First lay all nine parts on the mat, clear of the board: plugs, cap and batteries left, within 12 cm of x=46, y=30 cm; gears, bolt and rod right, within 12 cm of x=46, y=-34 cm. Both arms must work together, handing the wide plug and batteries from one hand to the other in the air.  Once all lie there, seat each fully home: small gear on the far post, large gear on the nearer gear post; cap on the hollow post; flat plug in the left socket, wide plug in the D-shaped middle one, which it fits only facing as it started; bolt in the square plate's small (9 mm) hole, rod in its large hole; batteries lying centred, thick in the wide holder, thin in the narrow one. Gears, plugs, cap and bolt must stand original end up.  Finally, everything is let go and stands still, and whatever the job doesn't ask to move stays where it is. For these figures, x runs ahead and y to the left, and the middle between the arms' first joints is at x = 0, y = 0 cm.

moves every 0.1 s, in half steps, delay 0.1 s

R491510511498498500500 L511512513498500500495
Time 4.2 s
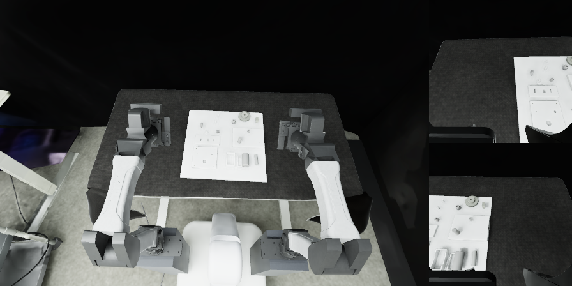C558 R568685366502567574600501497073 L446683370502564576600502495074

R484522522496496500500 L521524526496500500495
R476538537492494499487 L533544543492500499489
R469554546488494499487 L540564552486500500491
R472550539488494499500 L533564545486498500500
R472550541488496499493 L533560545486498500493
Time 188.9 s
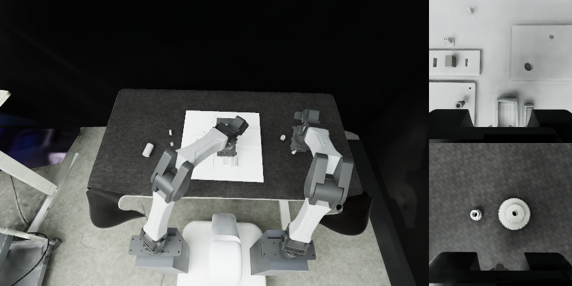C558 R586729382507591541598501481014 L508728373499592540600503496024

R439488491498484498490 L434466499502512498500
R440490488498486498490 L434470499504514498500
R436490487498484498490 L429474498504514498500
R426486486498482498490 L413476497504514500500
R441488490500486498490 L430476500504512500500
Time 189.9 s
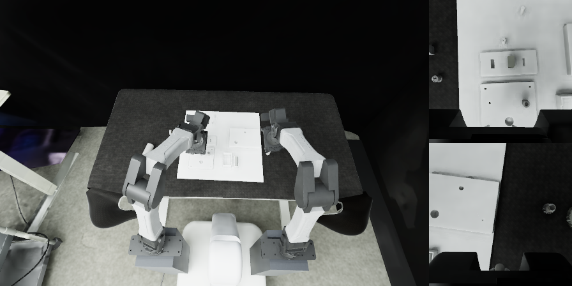C558 R555726378495592538600501510014 L477726375502592539600502490032

R436476503504486498490 L429484496504516498505
R426472504504484498490 L415486497504516500500
R441474508506488499490 L433484497504514500500
R441478510506488499490 L435484497506516499500
R436486507504486498490 L431484495506516499500
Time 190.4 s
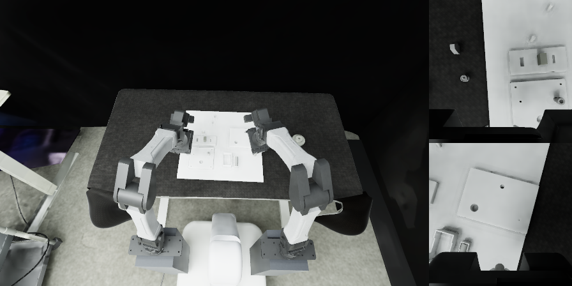C558 R541723375490593536598502522014 L463726376504592539599502487038

R424484508504482498490 L415486495504514500500
R439492509502486496490 L435486497504514500500
R440502505498488496490 L437486497506516499509
R436510503497486494490 L433486495506516499509
R424510504497484494490 L417488495506516501500
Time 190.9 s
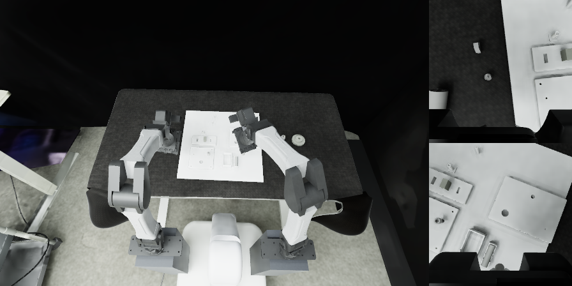C558 R527719374485592537594502534014 L449726376506592538599500484045

R438508505500488496490 L435486497506514501500
R438508507500488496490 L439490497506516501500
R432508505499486494490 L435494497504516500500
R420510507499482494490 L419498499504516502500
R436512503500486496490 L437500499504514502500
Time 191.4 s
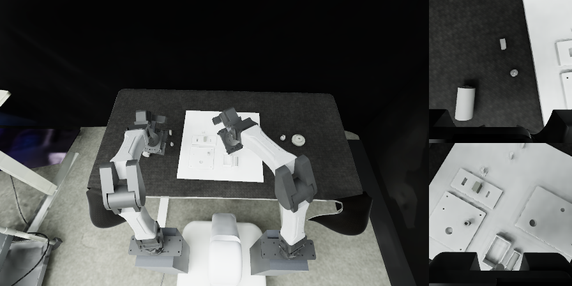C558 R512719373481592534589502546014 L434726376508592539598500481046

R438516503498486496490 L442510502502516502500
R434520503498484496490 L438520507502516500500
R420524507500482496490 L422528508502514500500
R438524501497484494490 L437516511504512502500
R442532500497484494490 L465500514506512503500
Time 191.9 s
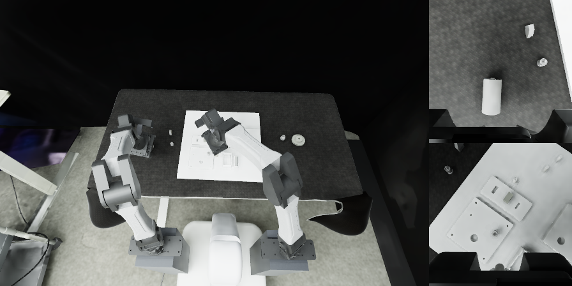C558 R497720372477592531583502556014 L420732375510592537598498478046

R448536504500484496490 L490488515508512503500
R451540507500484496490 L494486517508510503500
R452540505500484496490 L493488513506508501500
R464530506500488498490 L493488513506506501500
R468526505500490498490 L493488513506504501500
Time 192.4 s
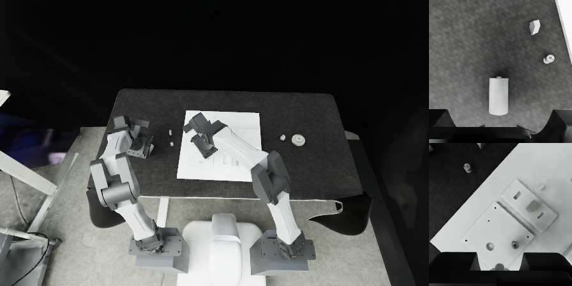C558 R488724370476593528578501563014 L418732375512592538597499474046

R471524509502490498490 L493490509
R471526509502490498490 L494494505
R477528507500490498490 L496496502
R481530508500492498490
R483532510
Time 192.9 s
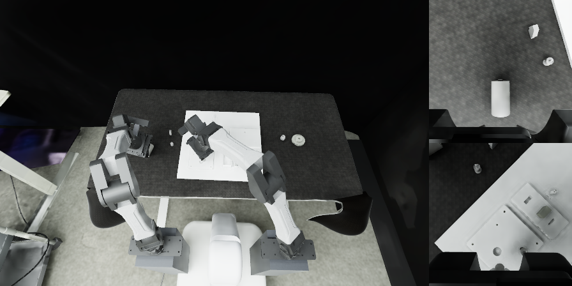C558 R485726370475593527575501566014 L417731376512591540596499473046

R483532510
R483534506
R487532505
R490528505
R492526505
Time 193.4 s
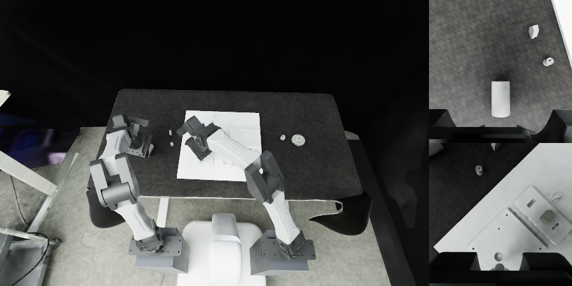C558 R483728371474593527574501567014 L417731377512591540596500473046

R492526505
R492526505
R492526505
R494520505
R494508503
R494496505
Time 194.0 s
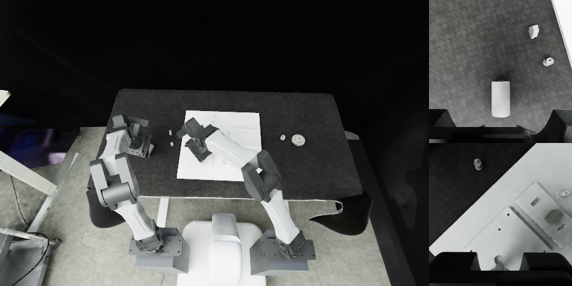C558 R483732371476594525574501568014 L417731377512591540596500473046

R496492504
R498496502
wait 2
R502502502
R504504502
R504508502
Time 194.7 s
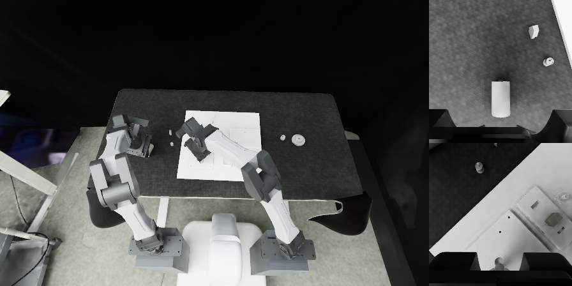C558 R482731371475593526573500568014 L417731377512591540596500473046

R504510500
R506514497
R508518497
R510520495496502496490
R511522493493502495490
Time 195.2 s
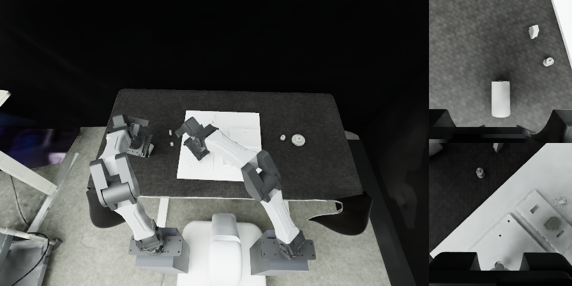C558 R481731372473592528573500568014 L417731377512591540596500473046

R511526493493502495490
R511526493493502495490
R511520493493502495490
R509516493496502496490
R509512493
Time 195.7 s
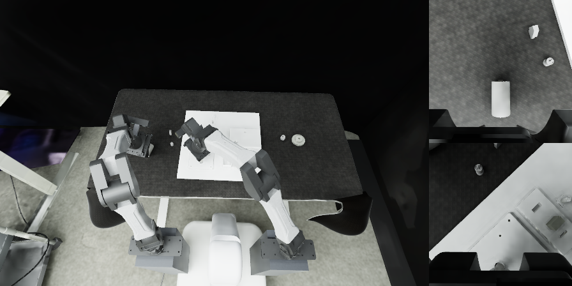C558 R481733372474593527573500568014 L417731377512591540596500473046

R509512493
R509512493
R509512493
R510512495
R510510495
R508508495
R506506495
R504504498
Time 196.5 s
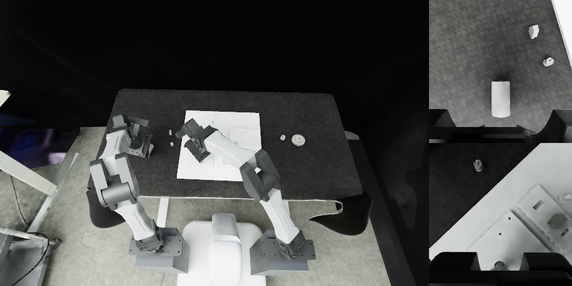C558 R482734371475593526573500568014 L417731377512591540596500473046

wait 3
R500504498
R500504498
R502506498
R500506500
R500506500
R498506502500502502490
R498506502
R496506502
R494506503502500502490
R494508505
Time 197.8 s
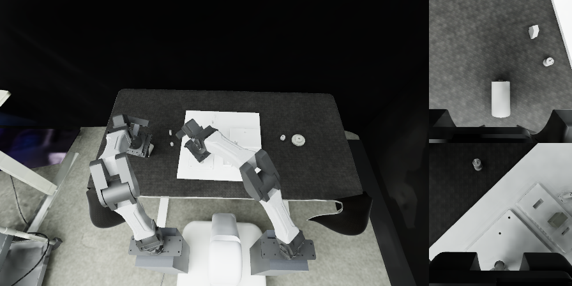C558 R482734371475593526574501568014 L417731377512591540596500473046

R494510505
R498510502
R500508500
R500506500
R500504500
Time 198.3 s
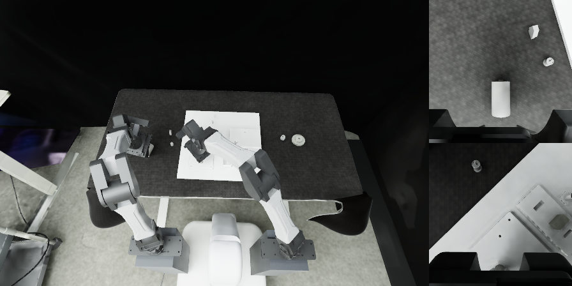C558 R481735372475593527574501567014 L417731377512591540596500473046

hold
hold
R502502500 L506504517
R506502497502498502490 L512506537498498502500
R504502496 L514510533
R507500493 L517528530494498499500
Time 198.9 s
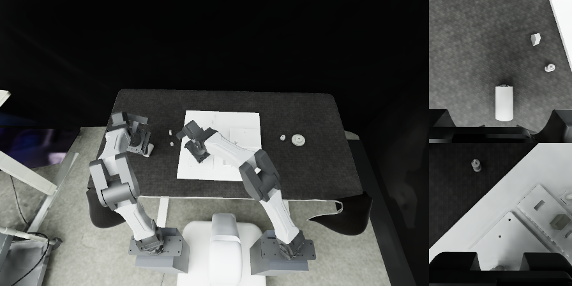C558 R481736372474592528574501567014 L417728380510589544596502473046

R507500491502498502490 L522546522488498497500
R507498491 L518548520488498497500
R509500491 L518548516490498497500
R511500489502498500490 L515548510492498497500
R511500489 L513548507490500499500
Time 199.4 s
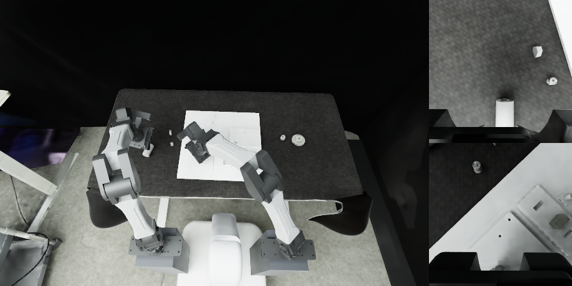C558 R481736372472591530574501567014 L418730386510589544597502475046

R511500489 L514550502490500499500
R513502489 L514550502490500499500
R513502489 L514552502490500497500
R513502489 L516552496488500497500
R513504489 L513548495488502497500
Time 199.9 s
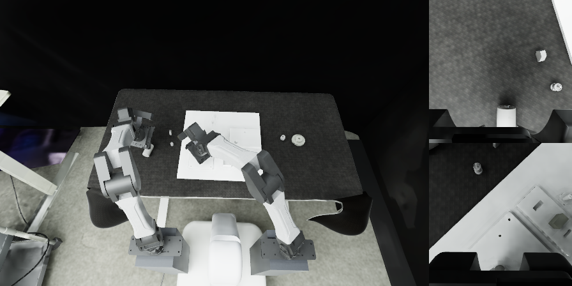C558 R481736372471590531574501567014 L418732388509589545597503475046

R513506489 L513542493488502497500
R515506486500498498490 L513540495490502497500
R515508486 L513540495490502497500
R515508486 L513538495490502497500
R515508486495498494490 L513532493490502497500
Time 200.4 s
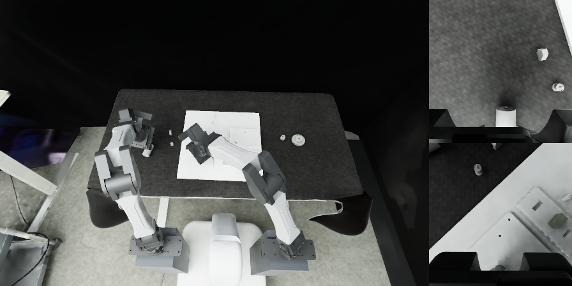C558 R481736372469589533574501567014 L419735388510590543597502475046

R515508486495498494490 L508518495
R515508486495498494490 L504506498
R515508486495498494490
R515508486495498494490
R515508486495498494490
R513508487495498494490
R509504493498500498526 L500500498500500500474
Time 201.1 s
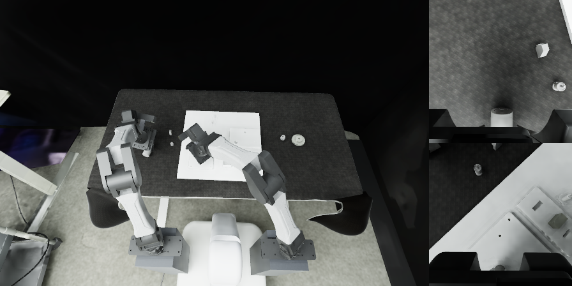C558 R481736372469589533574501567014 L420738387511591540597500474046

R504500502500502500526 L500500500500500502474
R504500500500500500523 L500500500500500500487
R494496497 L500500500500500500492
R489496493 L498500500500500500492
R489496493 L498500500500500500492
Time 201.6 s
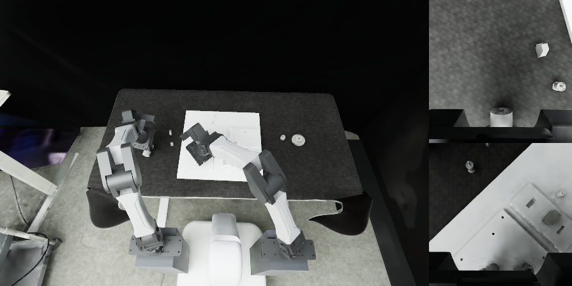C558 R484736373471590534575499566040 L420738387510591540597500474029

R489486495
R491478495
R489468495 L500488500
R490456497 L500478500
R486442502503498506500 L500468502
R481426508507498507500 L500462504
R476410517511498511500 L510460503
R473396525516498514500 L521456504506498501490
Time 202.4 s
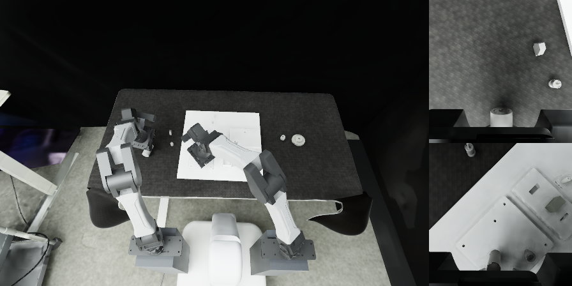C558 R486736369476593527575500566040 L420736386511592537597499474029

R489394531518502516500 L548452501506496501490
R506396536520508518500 L568444499510494501490
R504404534520506518500 L554444500512494501490
R520414536522510518500 L557450490510492501490
R538432536522514516500 L564464481504490500490
